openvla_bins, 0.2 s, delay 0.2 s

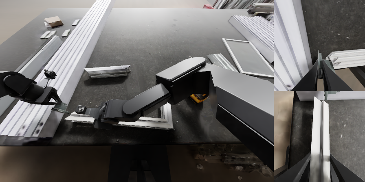R -175 130 412, -59 37 72, 6 -86 50, 37. L -367 51 403, 10 47 88, 99 6 -14, 9. Base. Camera 481, 0 -50 -87

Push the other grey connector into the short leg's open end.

129 129 129 127 129 128 72 128 136 138 128 128 129 0 128 128 128
